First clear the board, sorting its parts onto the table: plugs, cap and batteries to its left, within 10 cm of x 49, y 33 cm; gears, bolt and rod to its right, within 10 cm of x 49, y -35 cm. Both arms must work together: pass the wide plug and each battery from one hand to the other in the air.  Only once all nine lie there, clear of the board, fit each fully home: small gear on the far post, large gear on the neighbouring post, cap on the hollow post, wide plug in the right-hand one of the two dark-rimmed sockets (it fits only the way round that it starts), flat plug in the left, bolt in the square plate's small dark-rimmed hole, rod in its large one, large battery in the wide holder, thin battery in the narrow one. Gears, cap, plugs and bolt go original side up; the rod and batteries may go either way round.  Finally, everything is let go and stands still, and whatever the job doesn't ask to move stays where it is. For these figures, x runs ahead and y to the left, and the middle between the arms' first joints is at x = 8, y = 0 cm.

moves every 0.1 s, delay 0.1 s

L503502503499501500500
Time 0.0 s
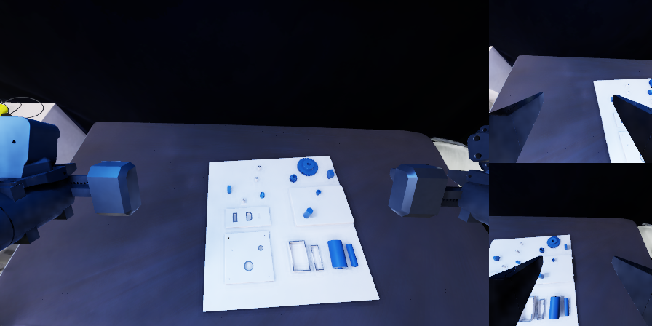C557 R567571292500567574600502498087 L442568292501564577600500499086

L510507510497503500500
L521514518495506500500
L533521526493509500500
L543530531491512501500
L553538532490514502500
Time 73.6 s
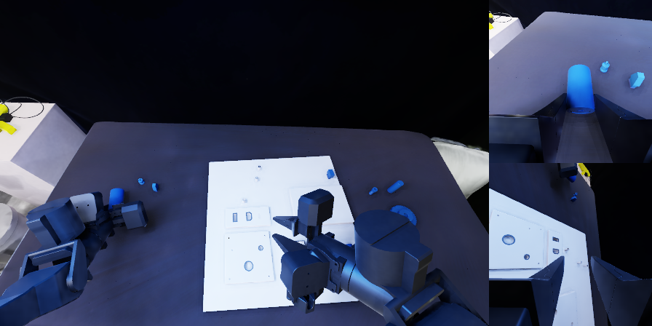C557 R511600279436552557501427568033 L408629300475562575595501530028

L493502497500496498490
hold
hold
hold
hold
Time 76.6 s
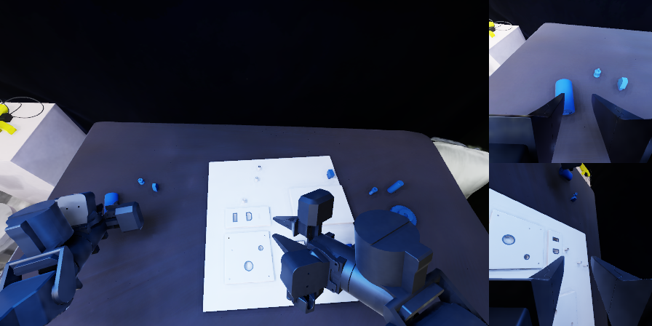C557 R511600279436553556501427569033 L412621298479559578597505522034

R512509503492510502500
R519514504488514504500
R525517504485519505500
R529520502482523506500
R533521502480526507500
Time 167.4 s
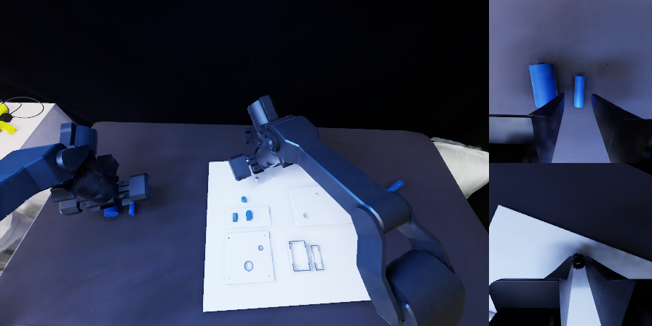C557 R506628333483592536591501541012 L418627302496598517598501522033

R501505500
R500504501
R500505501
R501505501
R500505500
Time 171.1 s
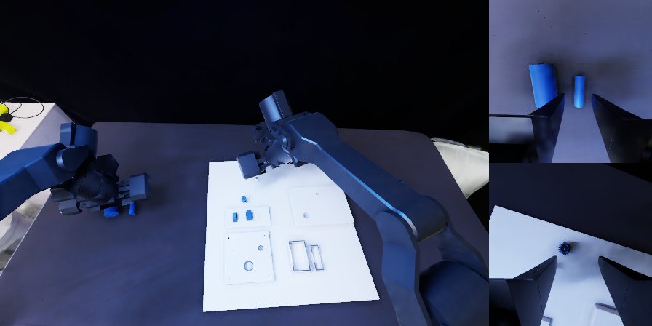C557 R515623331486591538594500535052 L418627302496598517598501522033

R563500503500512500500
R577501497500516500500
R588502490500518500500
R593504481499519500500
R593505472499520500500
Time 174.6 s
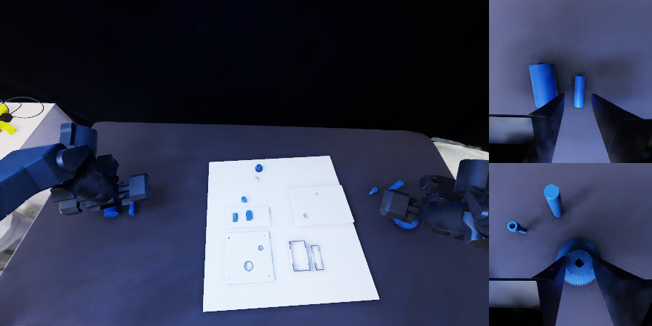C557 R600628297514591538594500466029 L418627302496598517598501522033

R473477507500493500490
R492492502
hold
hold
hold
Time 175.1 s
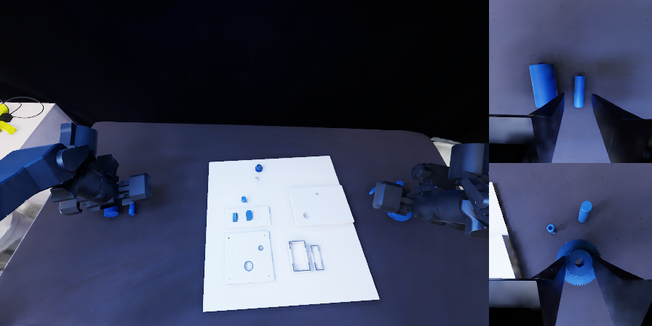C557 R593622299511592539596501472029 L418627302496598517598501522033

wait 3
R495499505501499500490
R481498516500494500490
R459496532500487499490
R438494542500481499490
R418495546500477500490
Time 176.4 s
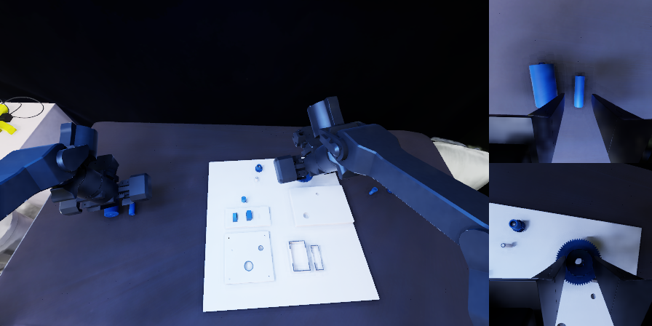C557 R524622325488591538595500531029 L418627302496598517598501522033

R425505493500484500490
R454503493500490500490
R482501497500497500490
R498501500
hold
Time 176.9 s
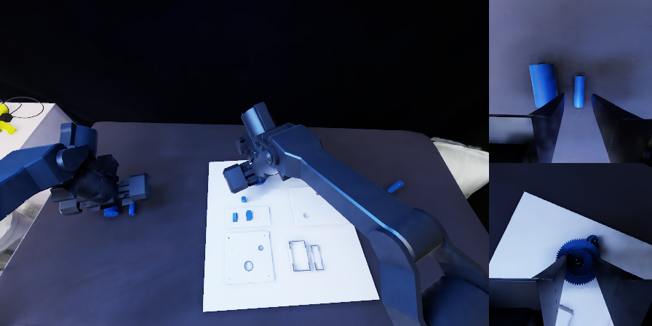C557 R503623323482591536589500545029 L418627302496598517598501522033

hold
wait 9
R500501499
R500503499
R501504499
R501504499
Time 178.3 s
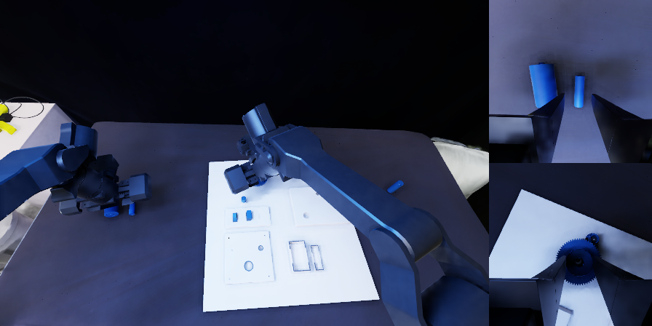C557 R504625323482592536589500545029 L418627302496598517598501522033

R500504499
R499504500
R499502501
R500503501
R500504500
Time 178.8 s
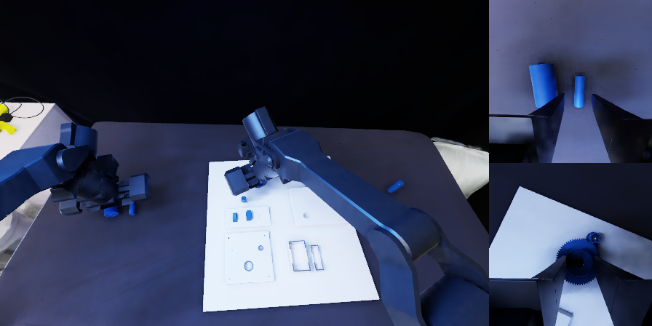C557 R504626323482592536589500545029 L418627302496598517598501522033

R500504500
R500504501
R499505500
R500505499
R500505500
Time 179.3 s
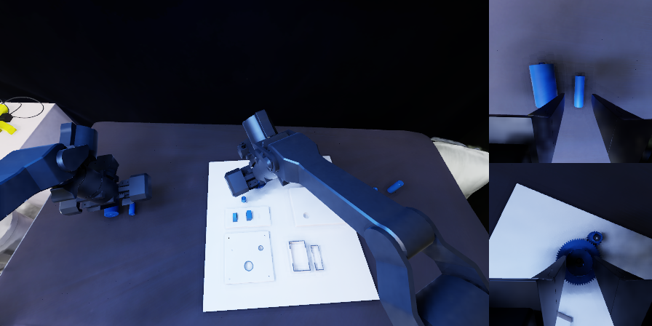C557 R504628323482591536589500545029 L418627302496598517598501522033

R500505500
R500504500
R500505500
R500505500
R500505500
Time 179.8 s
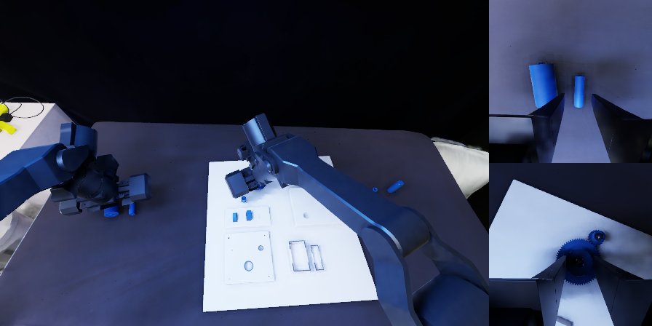C557 R504630323482591536589500545029 L418627302496598517598501522033

R500505500
R501504499
R501503499
R501503499
R500503499
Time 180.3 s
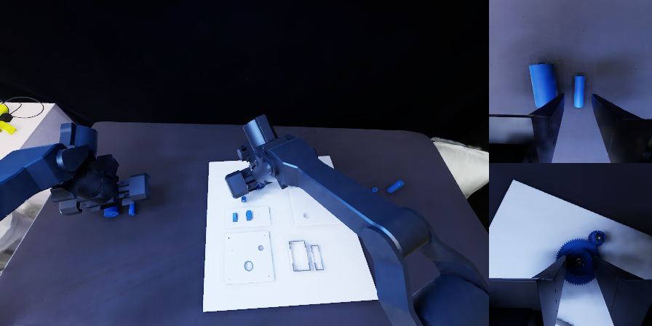C557 R504631323481591537589500545029 L418627302496598517598501522033

R500503499
R501503499
R500502500
R500502500
R500500500500500500514
R500497500500500500513
R500497500500500500512
hold
R500492500
R500486500
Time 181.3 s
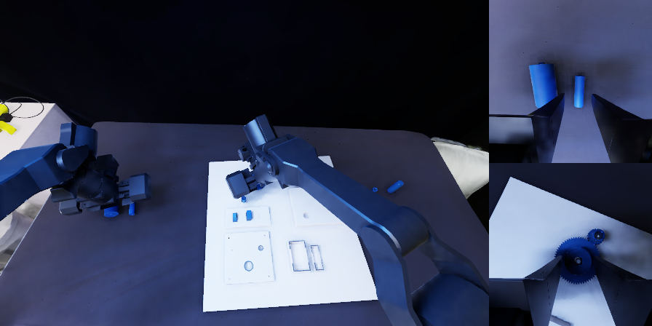C557 R504630323482592536590500544040 L418627302496598517598501522033

R512479500501503500495
R524475499501505500495
R518483500500504500500
R507494500
hold
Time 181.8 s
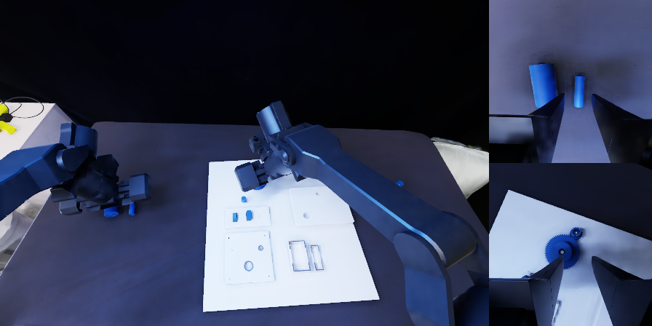C557 R510622322484592537591500540035 L418627302496598517598501522033

hold
hold
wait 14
R507500503500502500500
R528499509500506500500
R555499514500512500500
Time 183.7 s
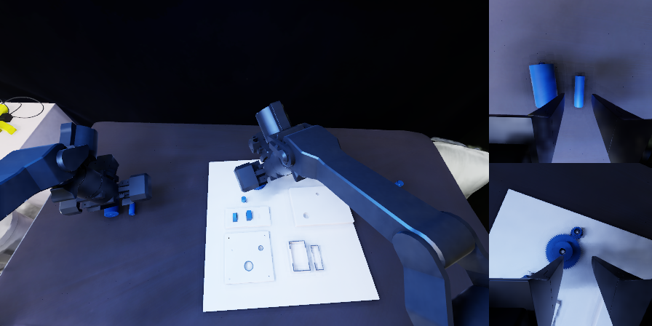C557 R514622323485591537593500538035 L418627302496598517598501522033

R581498516500518500500
R599498512500522500500
R610498505500524500500
R613499495500525500500
R609499485500524500500
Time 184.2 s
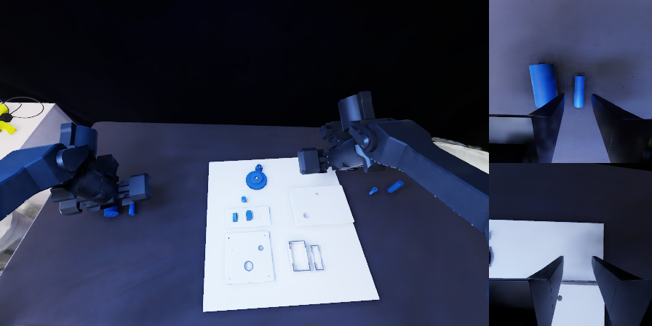C557 R563621327500591540600500500035 L418627302496598517598501522033

R599499477500522500500
R583499474500520500500
R561500476500515500500
R535501484500509501500
R513501493500503501500
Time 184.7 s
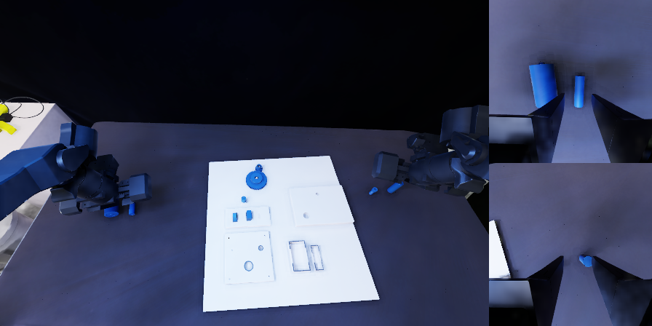C557 R601621316512591539595500470035 L418627302496598517598501522033

hold
hold
hold
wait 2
R501505500
R503509501
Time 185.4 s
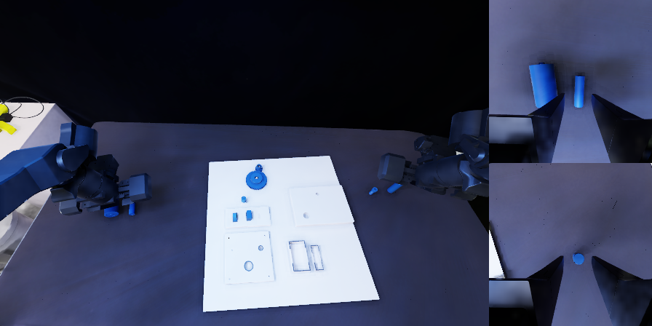C557 R601621316512591539595501470035 L418627302496598517598501522033

R502513501
R500515501
R499516501
R499511501
R500505500
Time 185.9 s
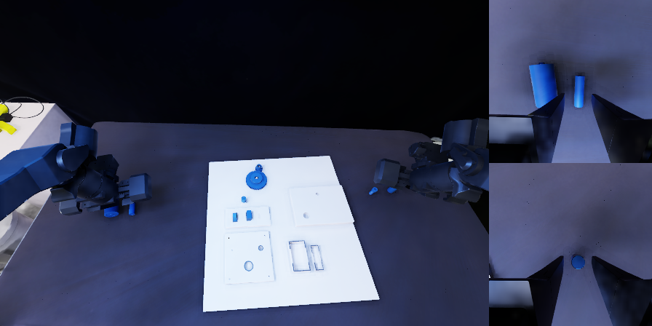C557 R601628316512591539595501470035 L418627302496598517598501522033

R500502500
R500501500500500500465
R499501500500500500465
R500501500500500500480
R500500500500500500488
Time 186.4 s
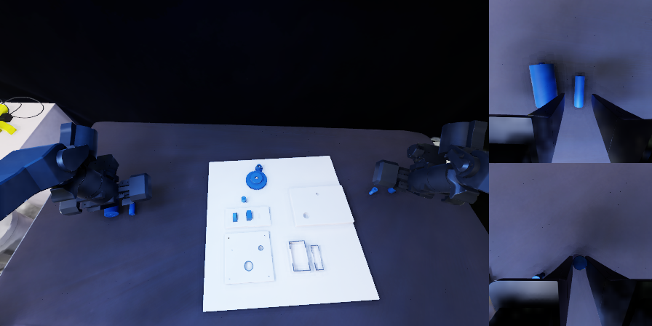C557 R601628316512591539595501470013 L418627302496598517598501522033

R500500500500500500488
R500500500500500500488
R500495500
R500490501
R484478492500495500490
R467468483500490500490
R474478487500492500490
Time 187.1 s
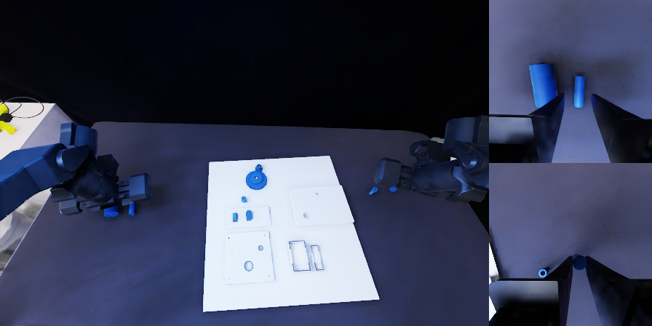C557 R595620313509591540597500476013 L418627302496598517598501522033

R491493496
hold
hold
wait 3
R495499500500499500490
R480500501500495500490
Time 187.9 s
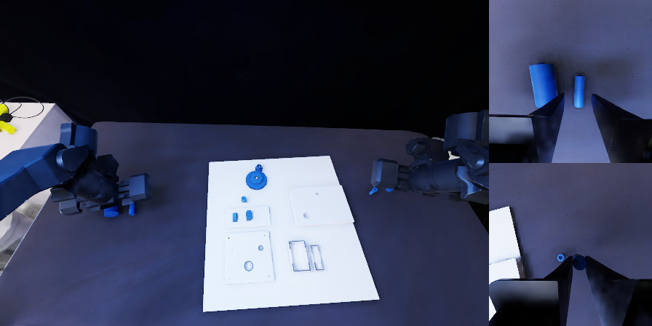C557 R592618312508591540598501479013 L418627302496598517598501522033

R458501501500490500490
R437502498500485500490
R421502492500481500490
R410503484500477500490
R405504474499475500490
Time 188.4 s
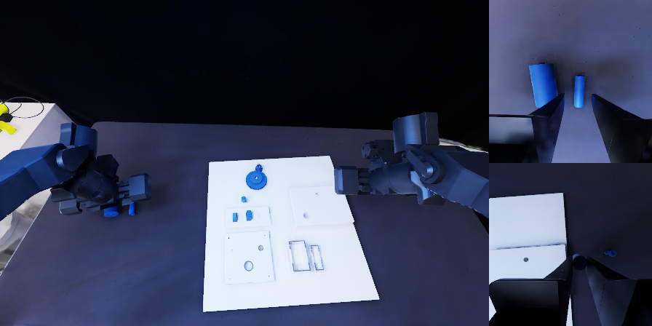C557 R560619310496591541600501507013 L418627302496598517598501522033

R404504464500474500490
R408505454500473500490
R415506446500473500490
R425506441500474500490
R437505440500476499490
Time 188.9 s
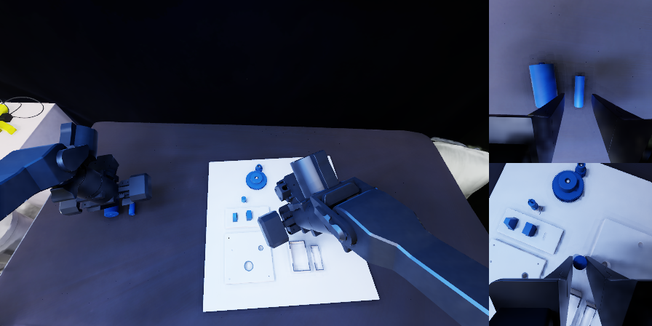C557 R516621287478591535586501551013 L418627302496598517598501522033

R450504444500479500490
R463505451500483500490
R475504462499487500490
R486503477499492500490
R495501491
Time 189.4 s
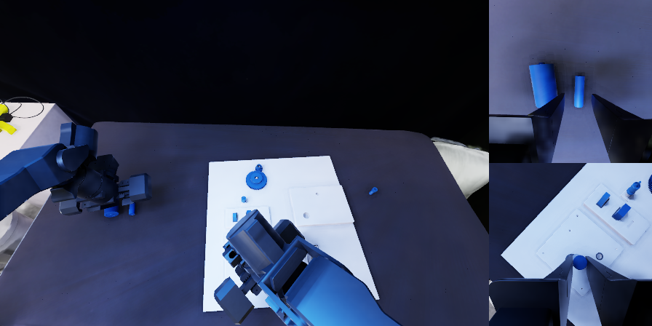C557 R498622266470591528569501572013 L418627302496598517598501522033

R500501498
hold
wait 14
R501501499
R501502498
R500503499
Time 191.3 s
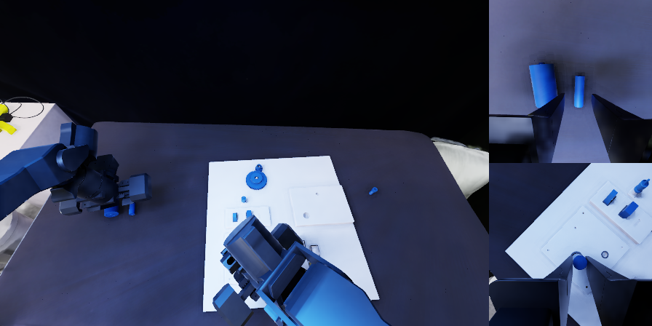C557 R499623265470592527569501573013 L418627302496598517598501522033

R500504499
R500503500
R500503500
hold
R500502500
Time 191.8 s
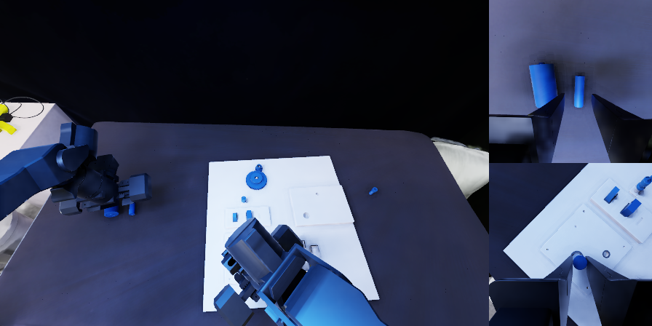C557 R498624265470591528569501573013 L418627302496598517598501522033

R500503500
R500504500
R500504500
R500504500
R500505500
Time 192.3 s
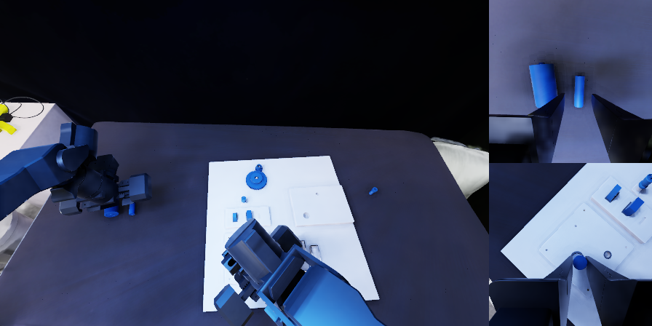C557 R498626265470591528569501573013 L418627302496598517598501522033

R500505500
R500503500
R500500500
hold
hold
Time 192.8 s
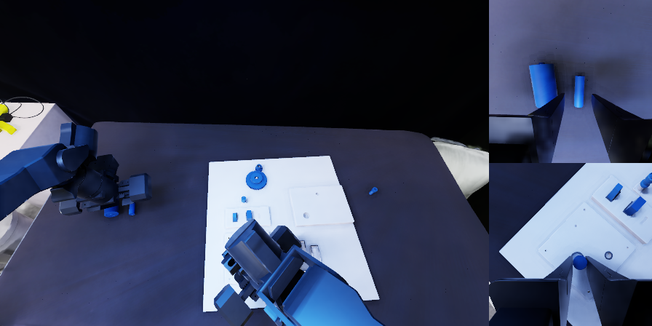C557 R498626265470591528569501573013 L418627302496598517598501522033

hold
R500500500500500500514
R500499500500500500513
R500499500500500500512
hold
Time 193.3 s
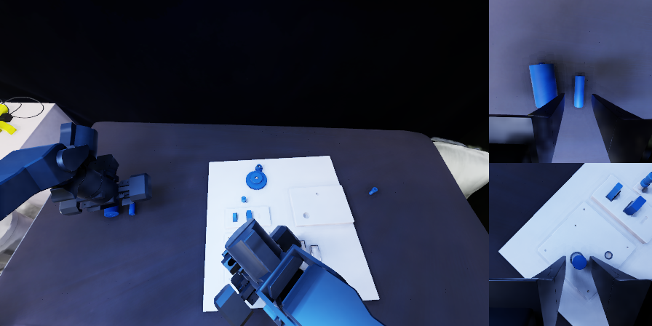C557 R498626265470591527569501573024 L418627302496598517598501522033

R500488500
R500476500
R511472506501503500508
R521474511500507500508
R516485509500505500500
